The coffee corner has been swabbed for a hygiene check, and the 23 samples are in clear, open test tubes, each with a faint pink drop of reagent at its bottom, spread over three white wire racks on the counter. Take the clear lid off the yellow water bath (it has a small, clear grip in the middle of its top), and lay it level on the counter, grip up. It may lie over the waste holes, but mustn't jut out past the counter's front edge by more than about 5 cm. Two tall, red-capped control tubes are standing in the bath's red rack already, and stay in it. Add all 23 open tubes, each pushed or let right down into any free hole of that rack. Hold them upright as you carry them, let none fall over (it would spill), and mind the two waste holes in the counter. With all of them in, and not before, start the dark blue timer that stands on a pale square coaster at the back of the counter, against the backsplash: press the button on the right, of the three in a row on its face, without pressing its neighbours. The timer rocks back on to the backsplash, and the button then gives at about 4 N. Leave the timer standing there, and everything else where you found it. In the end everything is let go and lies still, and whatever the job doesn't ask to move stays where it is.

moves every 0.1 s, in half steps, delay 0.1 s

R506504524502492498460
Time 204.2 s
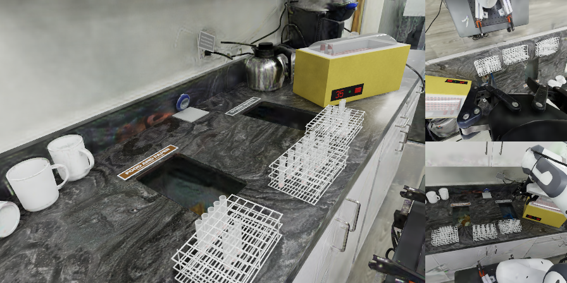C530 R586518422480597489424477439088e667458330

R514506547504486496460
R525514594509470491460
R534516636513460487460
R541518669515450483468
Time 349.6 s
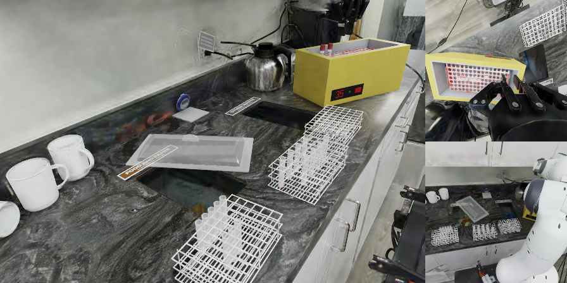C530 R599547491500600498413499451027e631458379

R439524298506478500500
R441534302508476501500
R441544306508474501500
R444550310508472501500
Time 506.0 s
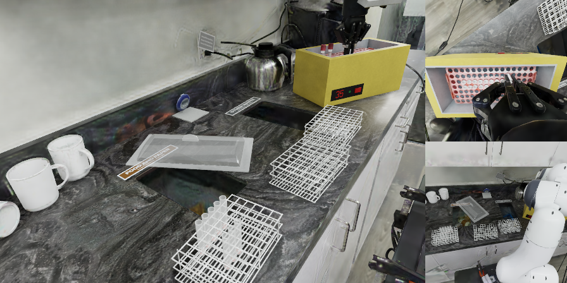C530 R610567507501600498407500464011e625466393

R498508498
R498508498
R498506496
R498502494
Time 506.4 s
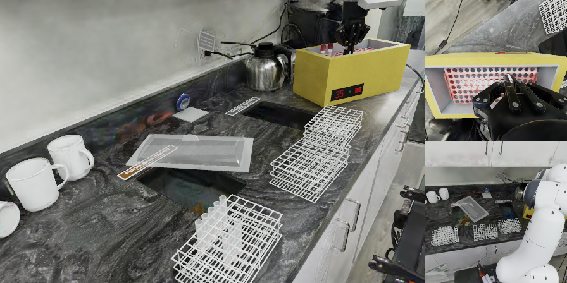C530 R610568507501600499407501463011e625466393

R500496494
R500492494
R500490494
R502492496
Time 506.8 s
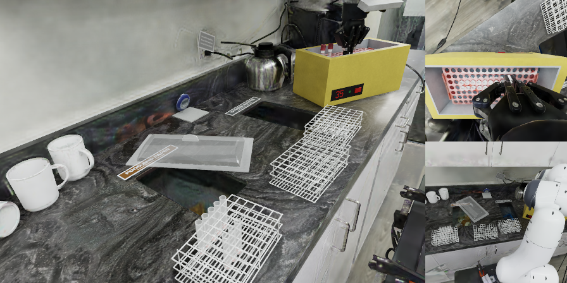C530 R609569507501600500407501462011e626466393

R502496496
hold
hold
hold
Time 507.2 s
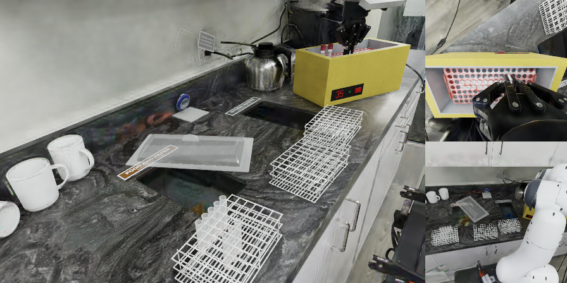C530 R610567506500600501407500462011e626465392

hold
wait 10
R500502502498500498515
R500502502498500498515
R500502502498500498515
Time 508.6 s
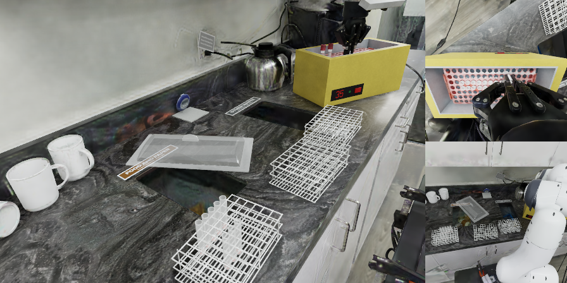C530 R609568506500600500407500462015e626465392

R502500506500502498507
R503498508
R503496508
R503496508
R502498506
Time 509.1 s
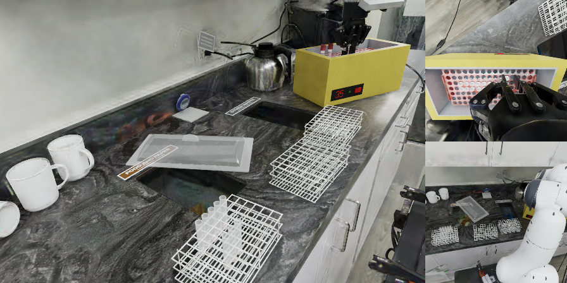C530 R609568506500600500408500462026e626465392

R504498504
R504500502
hold
R502474500
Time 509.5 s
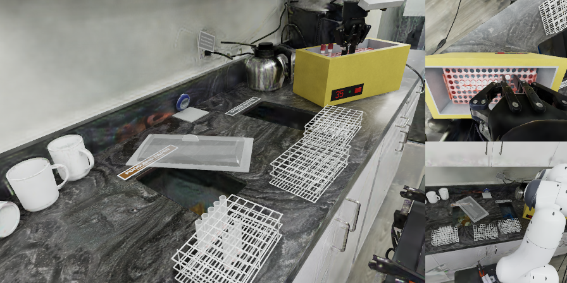C530 R609568506500600500407500462026e626465393

R500446500
R489408483500498500500
R477378464500494502500
R446392416500472502500
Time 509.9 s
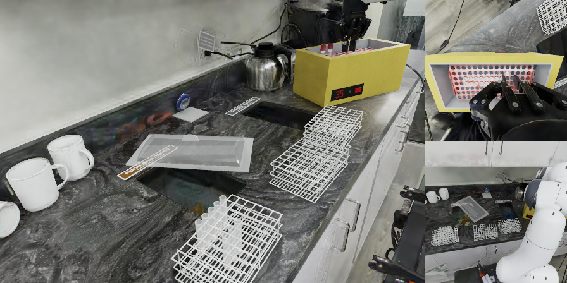C530 R609561507502600499407501462026e626465391

R416416374502452504500
R394452339500438504500
R388478314500430504500
R391494304500430504500
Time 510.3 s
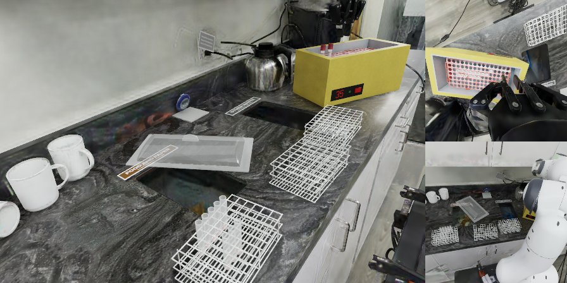C530 R597548494502600499416502445026e629459381

R395500303500432506500
R399508307502430506500
R400514313505426508500
R402524317505426508500
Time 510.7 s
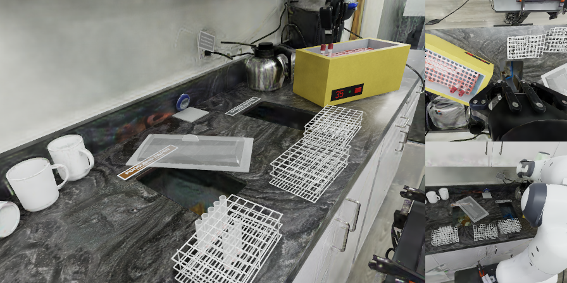C530 R579548469503600498438500422026e634454367

R402528319505426508500
R404532321505428508500
R405532325505428508500
R405532327505428508500
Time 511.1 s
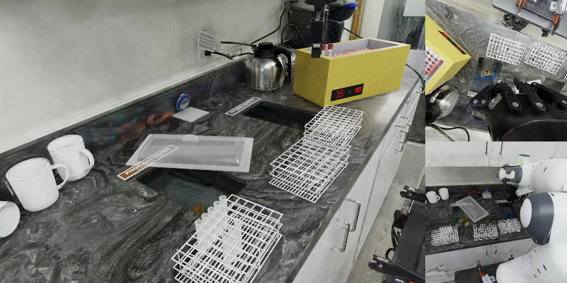C530 R562551443503600498468499405026e637452358

R405530329503428508500
R403530329503430508500
R401530331501430508500
R401532331499430508500
